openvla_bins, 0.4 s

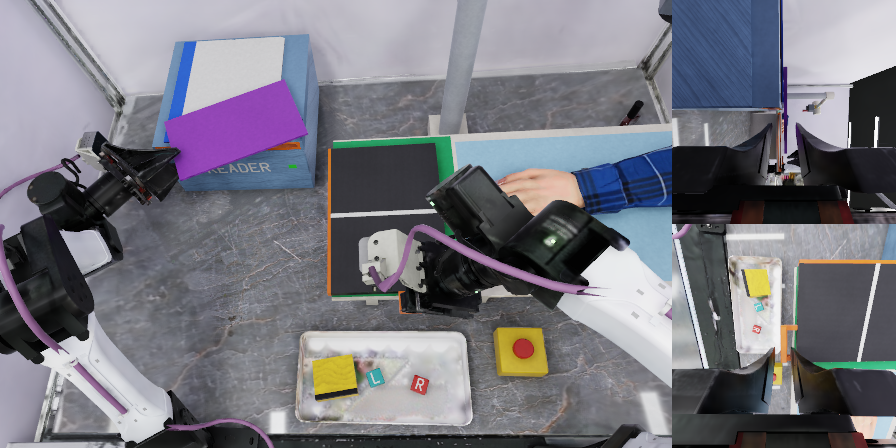R 119 99 655, -50 37 78, -1 -90 43, 23. L -273 -109 836, 67 -69 27, -9 -44 -89, 35. Camera 835, -10 -44 -89

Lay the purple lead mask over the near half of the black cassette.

128 128 128 128 128 128 76 128 129 128 127 127 125 0
